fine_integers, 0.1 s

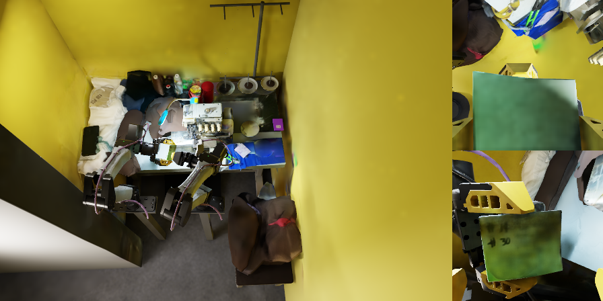R 171 -67 166, 46 86 -24, 35 -42 -84, 92. L 189 -26 160, 3 -93 -38, 85 -17 50, 70. Camera -442 -283 1421, 45 1 -89, 1 -100 -1
17128,-6694,16614,-18681,-418,-7179,9242,18852,-2560,16002,17460,9984,-6287,6955

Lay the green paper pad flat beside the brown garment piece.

17583,-7969,16362,-19258,238,-7045,9300,18240,-175,14622,19239,7930,-4787,5804
